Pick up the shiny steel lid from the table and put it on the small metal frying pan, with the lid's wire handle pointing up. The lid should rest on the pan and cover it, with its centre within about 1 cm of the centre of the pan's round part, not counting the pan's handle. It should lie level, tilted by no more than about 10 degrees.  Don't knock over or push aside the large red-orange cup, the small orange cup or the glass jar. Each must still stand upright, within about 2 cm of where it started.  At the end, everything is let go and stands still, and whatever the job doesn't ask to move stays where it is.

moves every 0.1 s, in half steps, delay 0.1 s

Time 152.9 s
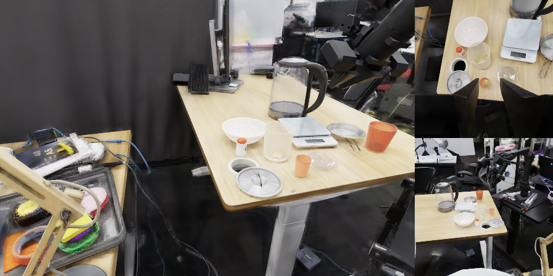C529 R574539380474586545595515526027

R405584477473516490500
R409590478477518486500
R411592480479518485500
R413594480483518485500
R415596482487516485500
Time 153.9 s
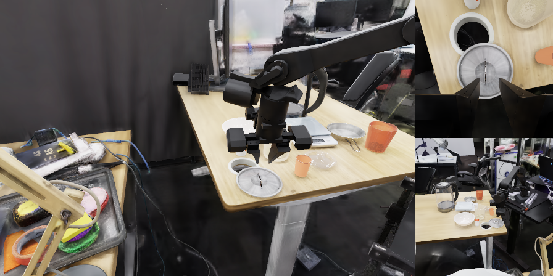C529 R537582370502598522600497501026

R494504500
hold
hold
R502510506500500498500
R501522510
R501542510500496500500
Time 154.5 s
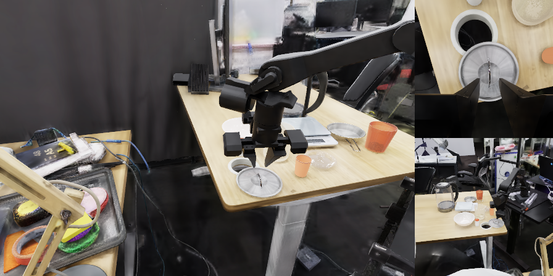C529 R535586371503598522600497500026

R499556508
R500550504
R500536502
R500522500
R500516500
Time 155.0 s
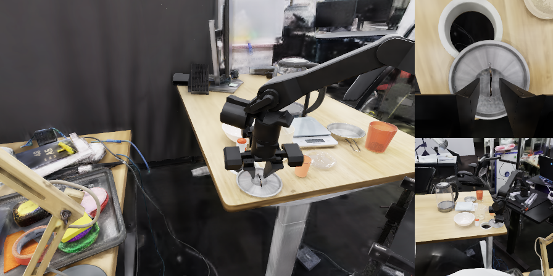C529 R535596372503598522600497501026

R500508500500500500474
R500502500500500500474
R500500500500500500488
hold
hold
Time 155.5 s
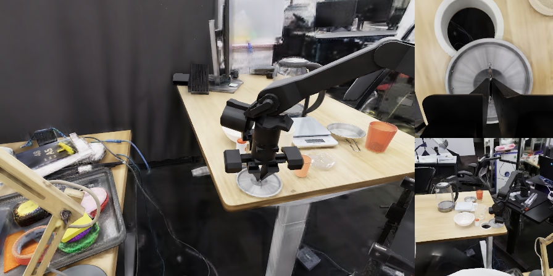C529 R535598372503598522600497501002

hold
R500488500
R500474500
R504446502
R508422507
R509428509502498500499
R511446509502496500499
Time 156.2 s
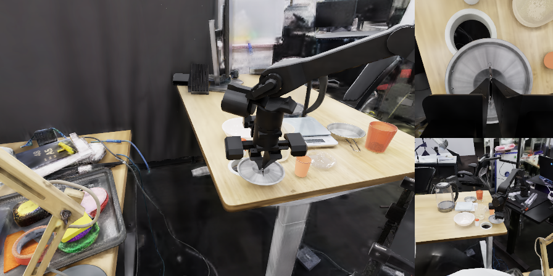C529 R536588372503598522600496501002

R506474504
R502490502
hold
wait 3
R504484504
R509466511500496500499
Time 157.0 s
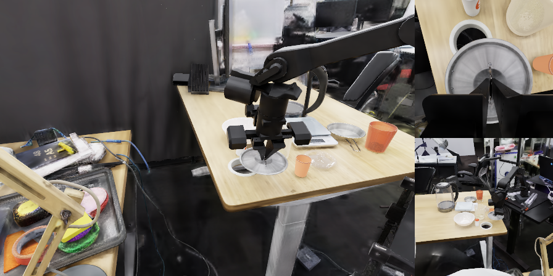C529 R537581374503597522600497503002

R527442522500492500499
R542426531500490500499
R567428549500488500499
R582432562500484502499
R597458571498482500499
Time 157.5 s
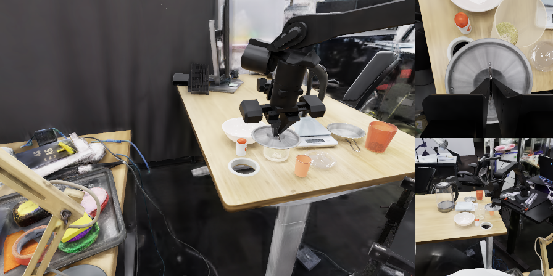C529 R547566382500598522599497511002

R601476573500480500499
R601498577500480500499
R599512579500480500499
R597526577500480500499
R597536577500482500499
